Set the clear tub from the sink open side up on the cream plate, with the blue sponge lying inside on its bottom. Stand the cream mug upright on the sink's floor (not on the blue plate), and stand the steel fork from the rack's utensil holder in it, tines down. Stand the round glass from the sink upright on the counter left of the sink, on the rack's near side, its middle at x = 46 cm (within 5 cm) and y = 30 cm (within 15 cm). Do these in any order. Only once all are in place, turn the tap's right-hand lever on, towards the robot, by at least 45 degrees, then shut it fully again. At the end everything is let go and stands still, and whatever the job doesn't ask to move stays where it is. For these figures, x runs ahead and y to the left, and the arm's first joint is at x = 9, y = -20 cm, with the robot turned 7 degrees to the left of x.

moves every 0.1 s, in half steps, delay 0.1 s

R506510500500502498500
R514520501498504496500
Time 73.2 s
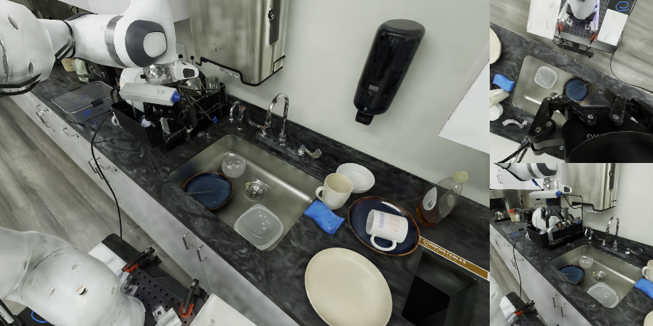C545 R445617393499599485404503529088e406535291

R534550501499508490492
R552576500497514484492
R578612500496520476484
R594634498494526471491
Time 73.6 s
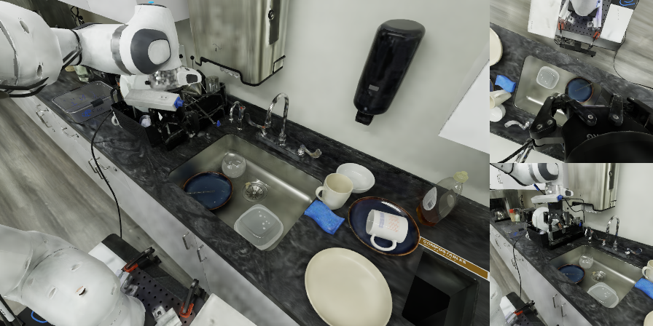C545 R450625394503599484406509534078e408535294

R602650498494528469484
R604656498495530467492
R604658500495530467484
R604656502495528467491
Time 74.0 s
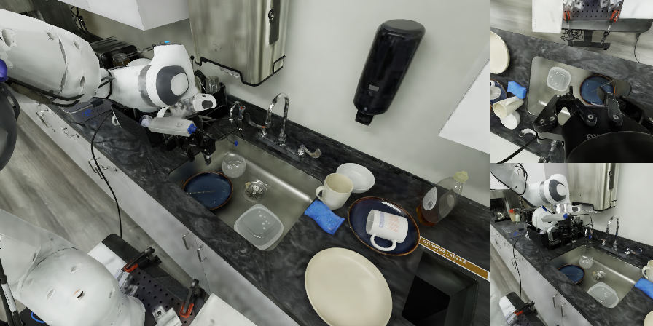C545 R465647393516597479414524546060e413536305

R600658506494528469482
R597660512494526471490
R587664519496522476490
R580666527498518480500
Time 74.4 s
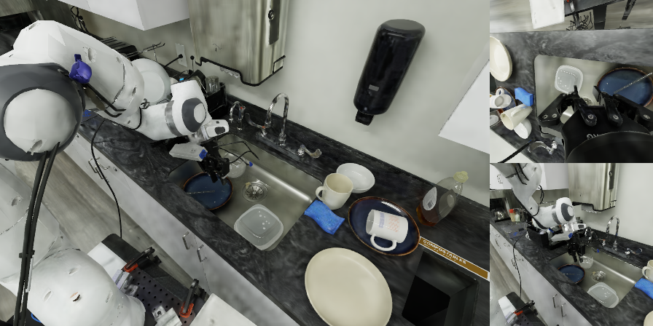C545 R478670392527592473425538554042e423541320

R567658536499514488500
R555650539501508492500
R545626540500506494500
R537604537
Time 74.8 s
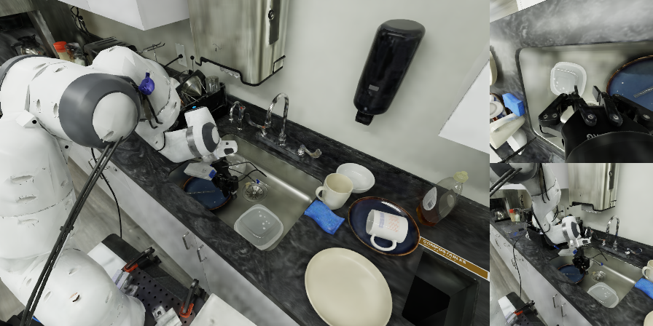C545 R485693395529591471429541558040e433549334

R529572532
R524548526
R520524520
R515510515
